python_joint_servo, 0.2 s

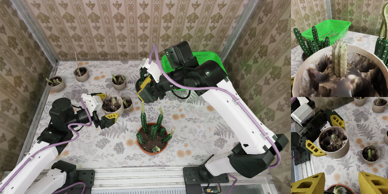R joints 35 85 102 -63 -33 -16, 240 -17 361, 15 78 -61, 92 -33 -20, 38. L joints -18 48 29 6 42 10, 237 107 253, 47 -86 -17, -88 -48 -1, 83. Camera -91 -12 840, 54 -3 -84, -3 -100 2
right.servo_j([0.618, 1.489, 1.783, -1.105, -0.584, -0.277])
right.gripper.move(0.038)
left.servo_j([-0.317, 0.846, 0.508, 0.103, 0.737, 0.171])
left.gripper.move(0.083)

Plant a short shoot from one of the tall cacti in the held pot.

right.servo_j([0.646, 1.469, 1.751, -1.114, -0.604, -0.268])
right.gripper.move(0.040)
left.gripper.move(0.072)
